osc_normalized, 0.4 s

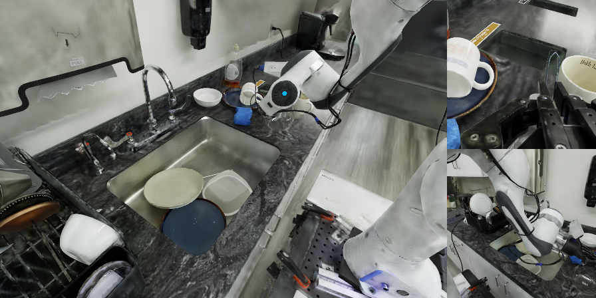R 481 -384 144, 29 -87 -41, -92 -36 11, 13. Camera 214 455 542, 41 -64 -66, -81 -59 7

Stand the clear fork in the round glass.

[0.002, -0.003, 0.007, -0.009, -0.002, 0.006, 0.32]
